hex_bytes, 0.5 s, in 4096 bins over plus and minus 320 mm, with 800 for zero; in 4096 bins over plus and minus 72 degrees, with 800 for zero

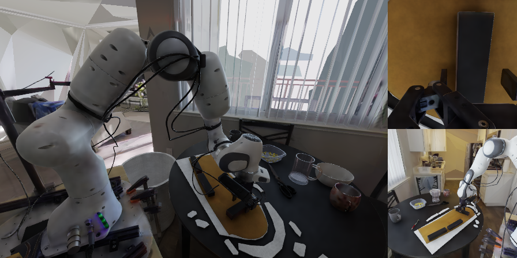R 213 595 518, -1 100 0, -54 0 84, 70. Camera 627, 0 39 92, 100 0 0

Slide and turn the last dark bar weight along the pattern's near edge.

7FF7FD7F78047FD7FFD2F
